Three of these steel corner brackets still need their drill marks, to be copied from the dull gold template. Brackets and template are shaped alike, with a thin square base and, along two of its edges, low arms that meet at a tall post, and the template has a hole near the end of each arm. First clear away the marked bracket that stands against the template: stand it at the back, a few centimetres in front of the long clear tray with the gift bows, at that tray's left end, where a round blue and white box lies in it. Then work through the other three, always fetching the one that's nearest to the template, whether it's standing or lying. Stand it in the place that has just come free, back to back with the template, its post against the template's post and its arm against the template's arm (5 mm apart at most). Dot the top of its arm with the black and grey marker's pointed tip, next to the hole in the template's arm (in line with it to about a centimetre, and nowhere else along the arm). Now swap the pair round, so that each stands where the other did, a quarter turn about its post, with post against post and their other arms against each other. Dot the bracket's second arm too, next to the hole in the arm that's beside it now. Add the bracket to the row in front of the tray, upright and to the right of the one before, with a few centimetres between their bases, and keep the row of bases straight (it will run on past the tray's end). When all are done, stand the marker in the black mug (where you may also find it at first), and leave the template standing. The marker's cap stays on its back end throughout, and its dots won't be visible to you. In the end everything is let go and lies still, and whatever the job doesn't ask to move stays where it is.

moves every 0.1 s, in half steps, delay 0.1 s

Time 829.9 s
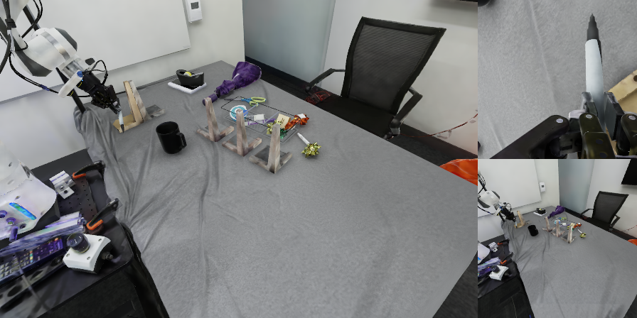C543 R361628475552585490418553523014e354488402

R473446606576582495490
R498448605577582497490
R533456605576582500490
R559462607575580503490
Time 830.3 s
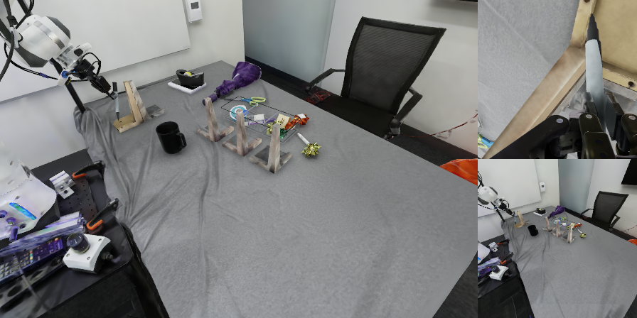C543 R359620490551586504438534571014e351487401

R568476597567570503490
R566490586559562503490
R542514561540544502490
R522536543526530501490
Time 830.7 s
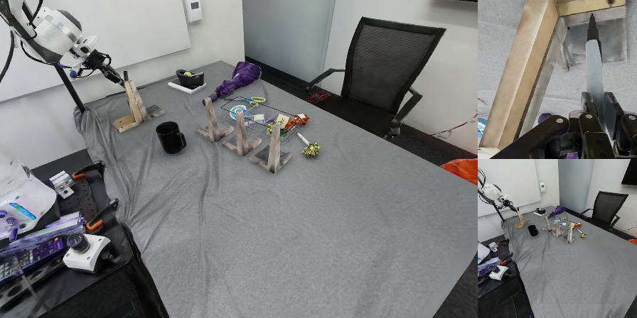C543 R369616502552584515465505593014e353488402

R504544528512516500490
R498544520505510497490
R498534517501506497490
R500526516
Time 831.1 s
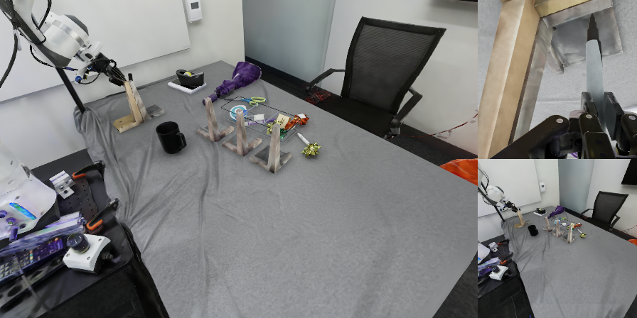C543 R369621503551584516470499596014e354490405

R502518515
R502514515
R502510515
R502510515
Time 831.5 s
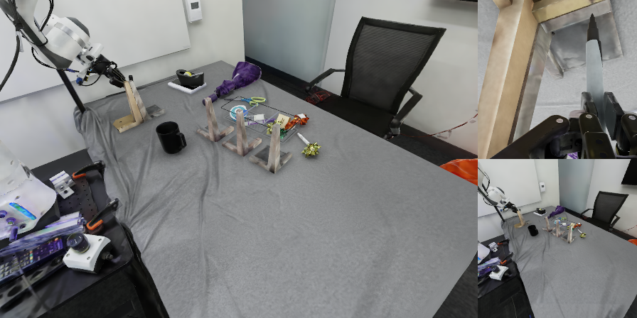C543 R369622504551584516471499596014e354491406

R502510515
R503510512
R502510511
R501508506
R504502502
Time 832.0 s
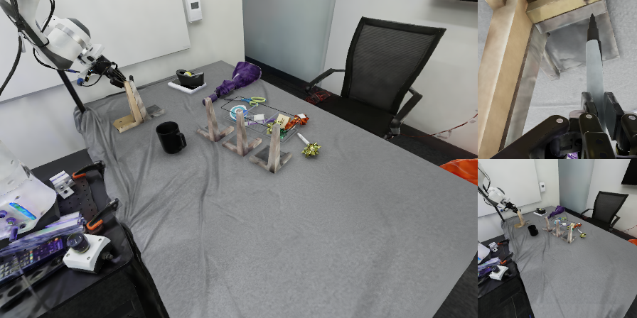C543 R369624505552584516471499596014e353492407

R504498500
R503496498
R502496496
R501496497
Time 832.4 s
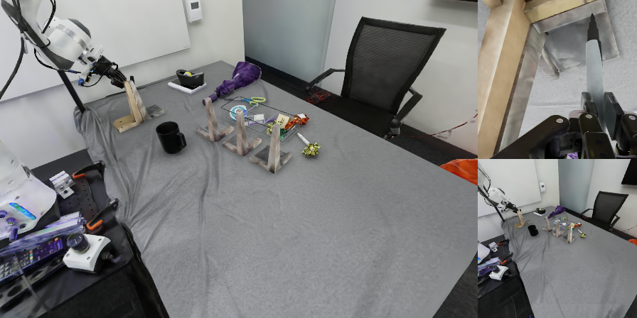C543 R370624506553583516472500596014e353493408

R500498496
R498498497
R499498498
R498498497
R499498498
R499498498
R501498497
R499498498
R499498498
R501498497
R501498497
R501498497
R500500500
R499504503
R499508503
R498510504
R498514504
R498518504
R499520503
R499524503
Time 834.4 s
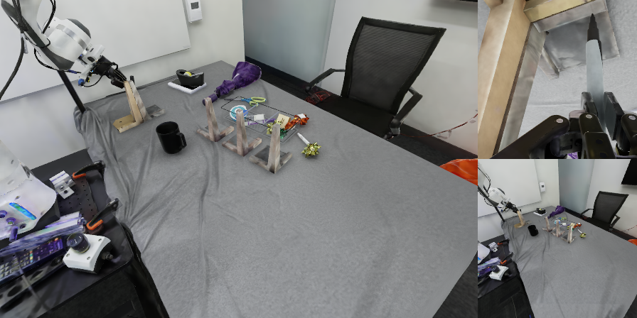C543 R370624506553583516471500596014e353493408

R499524503
R500526504
R499526505
R499530505
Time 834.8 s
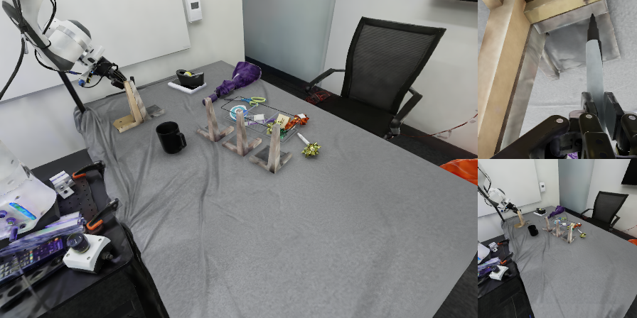C543 R370625506553583516471500596014e353493408

R500500500500500500490
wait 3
R499486498
R498472497497498499490
R486458483486486499490
R471448466471474498490
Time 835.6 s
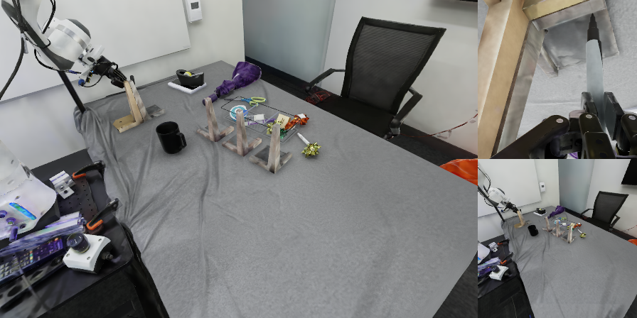C543 R370622506554582517470501595014e352492407

R451466439450456497490
R437484419435444496490
R443510401425434497490
R451528392421430499490
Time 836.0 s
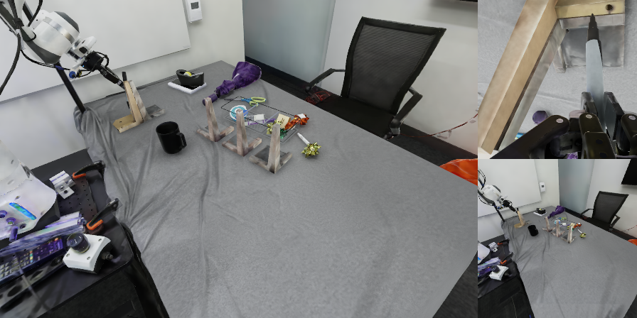C543 R362618498555583508449526582014e350489404

R477538384419428503490
R495540380419428508490
R518538376418428510490
R534536374420428514490
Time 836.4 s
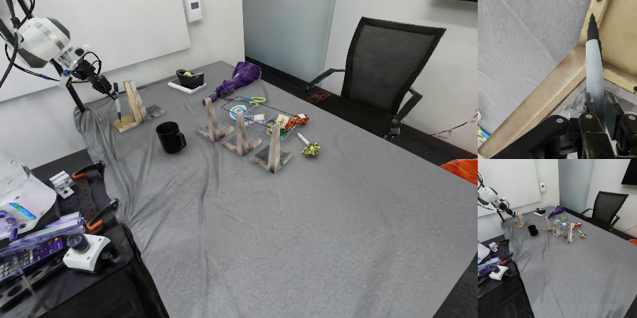C543 R359625482555583494426552543014e350488403

R544534373419430517490
R548534371420430518490
R547534373421432520490
R543534375421432523490
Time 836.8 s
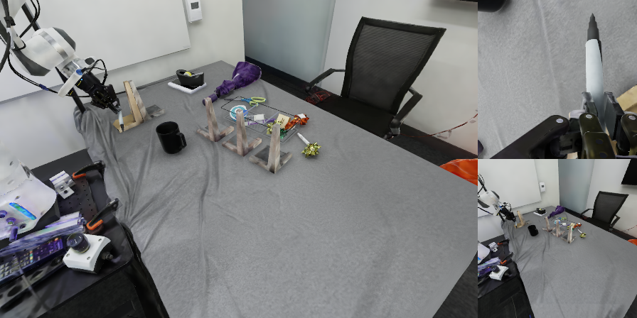C543 R367631464555581480417555493014e354488402

R539534383421432527490
R535536389420432530490
R531542399421434534490
R530550404422436536490
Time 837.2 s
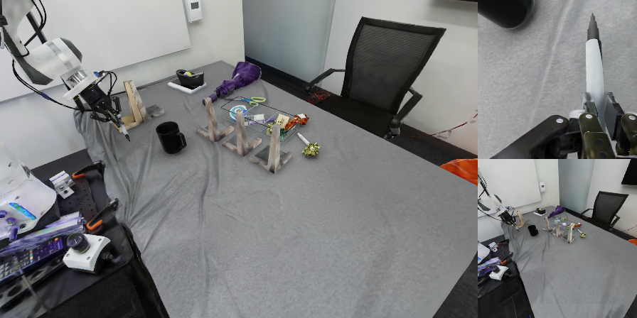C543 R374636447556576467422534447014e358489402

R523562424433446532490
R517572442446456527490
R507570468465472520490
R502564487480484514490
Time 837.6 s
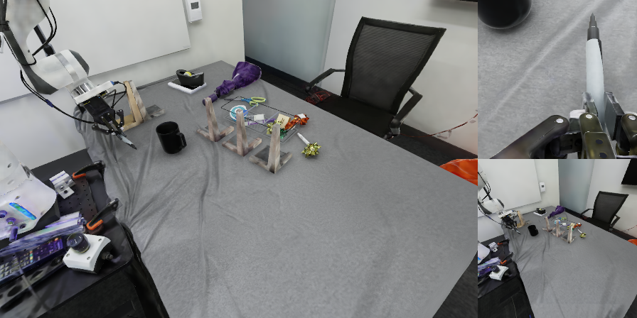C543 R377643436556571458435506424014e362492405

R501550502489492509490
R503538512495496507490
R502528515497498506490
R500520516499498505490
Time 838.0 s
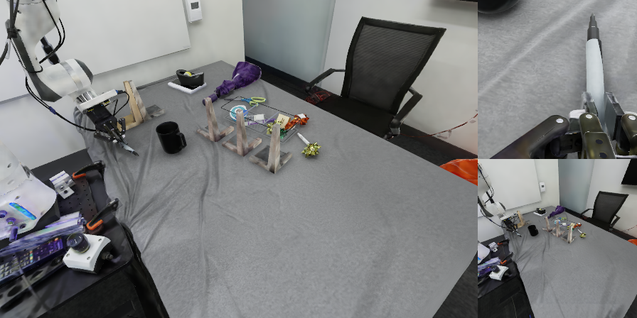C543 R377648434556571457437502422014e364496408

R500516516
R501514513
R501514513
R500514512
R500514512
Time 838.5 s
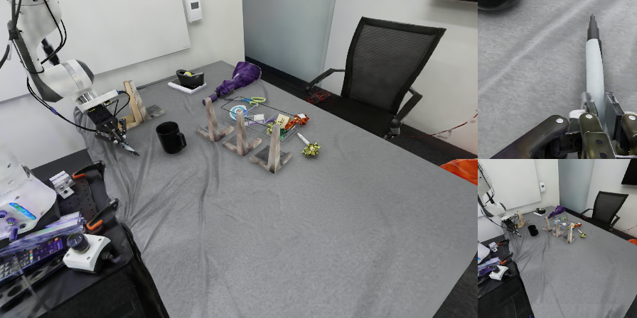C543 R378648435556571457438501422014e364497409

R500512507
R499508505
R499504503
hold
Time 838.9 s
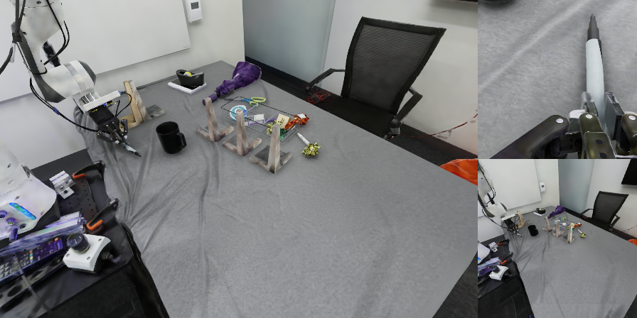C543 R378650436555571456438500422014e365498410

hold
hold
hold
hold
R501498497500500500540
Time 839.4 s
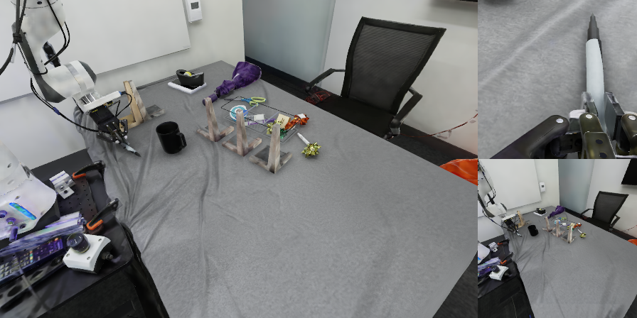C543 R378650436555572457438500422014e365498410

R501498497500500500540
R501498497500500500540
R499498498500500500532
R499498498500500500523
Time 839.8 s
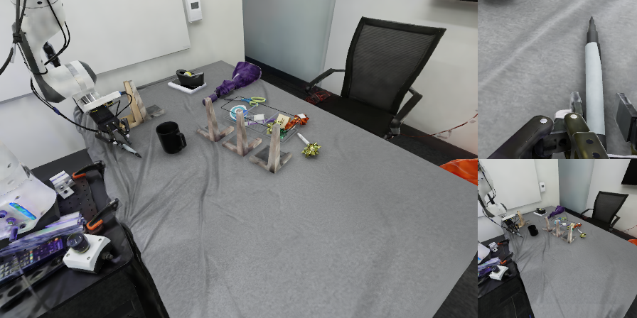C543 R378650436555572457438500422042e365498410

R499498498500500500514
hold
hold
hold
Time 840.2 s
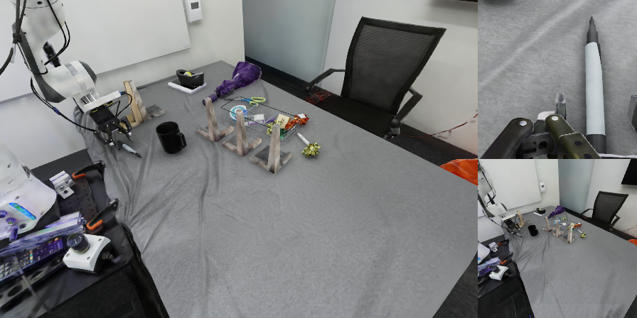C543 R378650436555572457438500422056e365497409

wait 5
R498484501
R499470503503504501500
R494440522516518500500
R489416537528534500500
R483404558547554501500
R479404572561570497500
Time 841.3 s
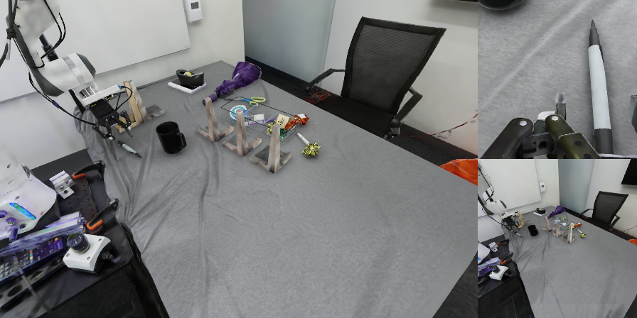C543 R377642442549577458429507430056e363492404

R475410577568580498500
R471418574568586498500
R461418569564590502500
R452414565559594505500
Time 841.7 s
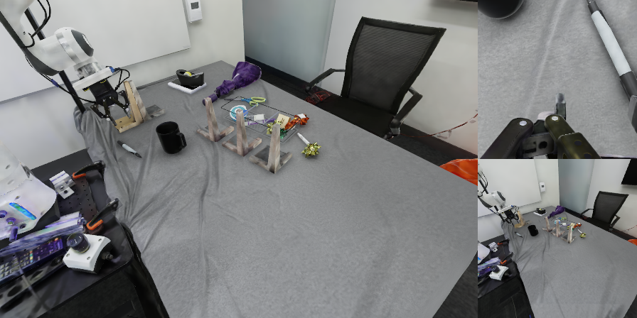C543 R374629455534589471409525468056e359483393

R452408565553596508500
R456404564551598512500
R482408577546598515500
R507414588541598518500
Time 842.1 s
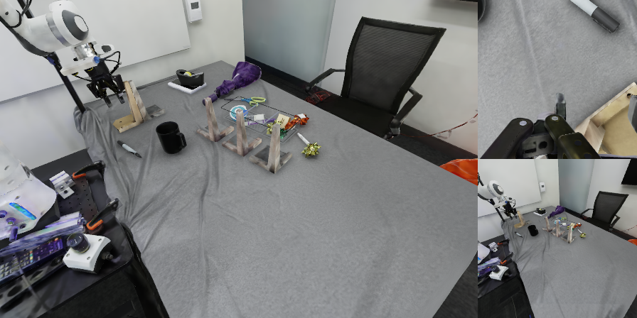C543 R369616466518597485404521519056e355478384

R539434602534594522500
R557452619530592524500
R558494612523578524500
R549532601517566522500
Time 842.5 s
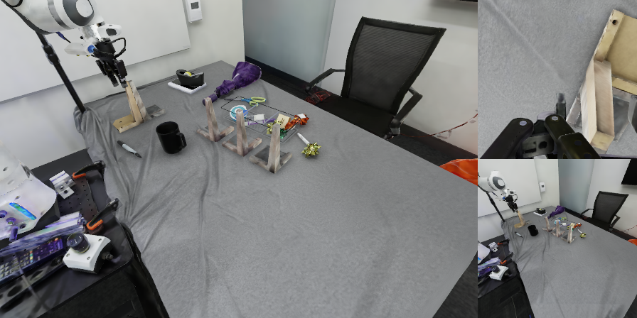C543 R377604480506600499420506560056e356477382

R524560574509544520500
R504572551503530517500
R491558536499518514500
R487536526499514510500
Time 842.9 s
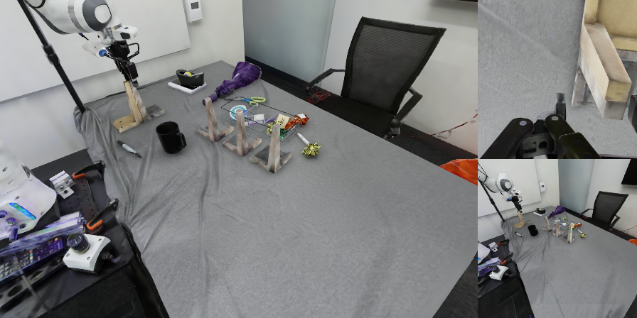C543 R382611487500600503430498572056e361480387

R490520522497510506500
R492510518499508505500
R491510517498508504500
R490510515498508504500
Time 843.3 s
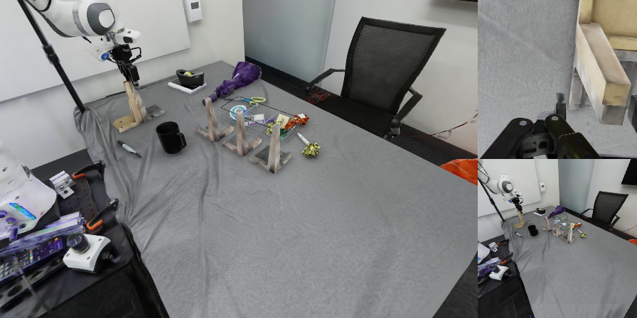C543 R382612488499600504431497573056e363482389

R490512510496506505500
R491510508496504505500
R495506503
hold
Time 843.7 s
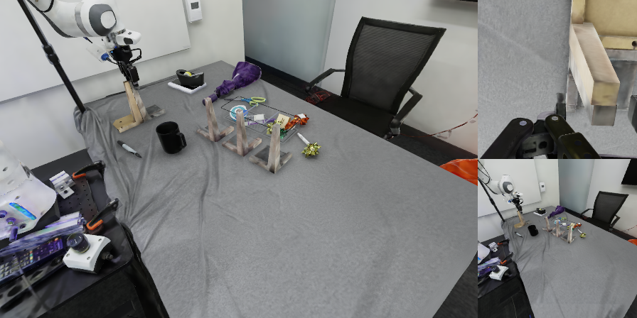C543 R380614490497600503433496574056e364483390

hold
R501496497
R500496496
R500498496
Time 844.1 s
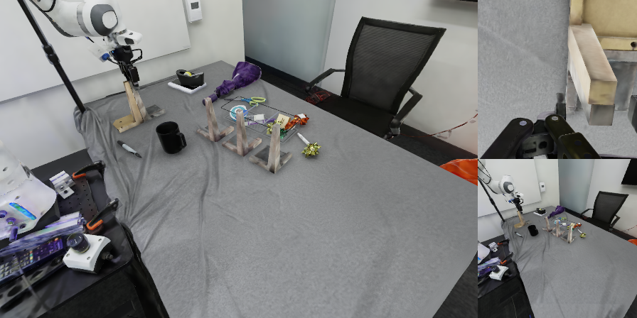C543 R380614490497600502434496575056e365483391

R500498496
R501498495
R501498495
R501498495
R500498496
R500498496
R500498496
R500498496
R500498496
R500498496
R500498496
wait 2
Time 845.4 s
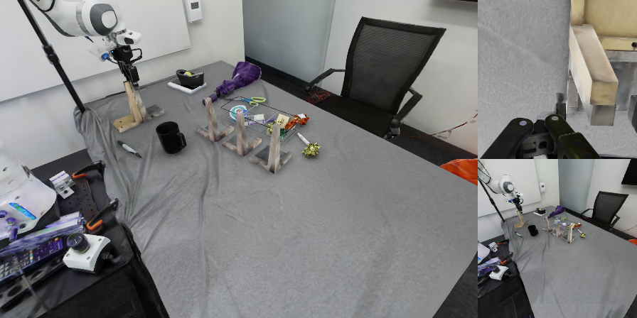C543 R381614489497600502434496575056e364483391

hold
hold
hold
R501502502502500499460
R501502502502500499460
